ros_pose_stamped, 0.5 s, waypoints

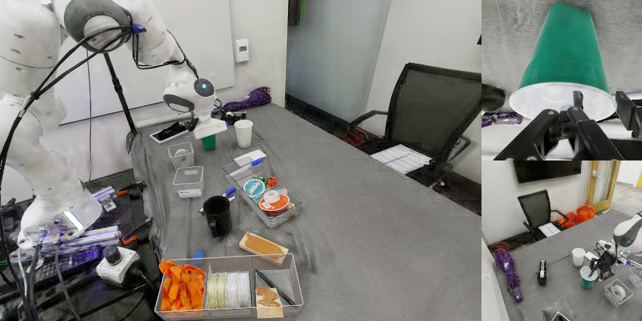R 506 279 113, 4 65 -76, -100 3 -3, 36. Camera 260 -731 621, 33 75 -57, 89 -44 -7
pose: {position: {x: 0.5055, y: 0.2785, z: 0.1129}, orientation: {x: -0.657, y: 0.669, z: 0.234, w: 0.258}}
gripper: {position: 0.0362}

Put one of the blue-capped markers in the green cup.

pose: {position: {x: 0.4988, y: 0.2748, z: 0.1492}, orientation: {x: -0.651, y: 0.677, z: 0.229, w: 0.255}}
gripper: {position: 0.0359}
